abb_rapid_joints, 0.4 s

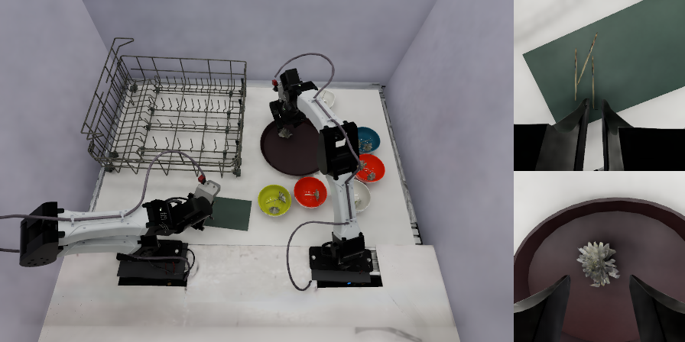R joints 19 136 120 -52 -1 -3, 483 -131 61, 33 13 -93, 38 -92 0, 64. L joints -68 51 19 -26 -27 -32, 123 144 41, 58 -29 -76, -46 -89 -2, 13. Camera -199 -21 976, 47 0 -88, 4 -100 2
T_ROB_R: MoveAbsJ [19.5,135.9,119.7,-52.3,-0.6,-3.0], vmax, fine, tool0;
T_ROB_R: g_MoveTo 63.9;
T_ROB_L: MoveAbsJ [-68.2,50.8,19.4,-26.1,-26.6,-32.4], vmax, fine, tool0;
T_ROB_L: g_MoveTo 12.7;

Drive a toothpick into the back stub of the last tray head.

T_ROB_R: MoveAbsJ [19.6,135.7,119.4,-51.7,-0.7,-2.9], vmax, fine, tool0;
T_ROB_R: g_MoveTo 64.1;
T_ROB_L: g_MoveTo 13.0;
